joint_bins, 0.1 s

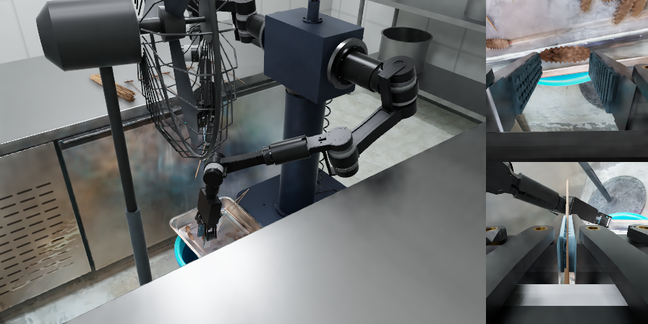R joints -9 29 -120 82 33 51, 417 -30 741, 40 68 -61, 31 -73 -61, 1. L joints 23 92 -35 103 -61 -31, 522 99 430, 13 -12 -99, 12 99 -10, 45. Camera 1024 1099 1522, -46 -69 -56, -83 56 0

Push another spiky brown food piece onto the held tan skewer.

128 128 128 128 128 128 0 126 131 135 123 123 129 135
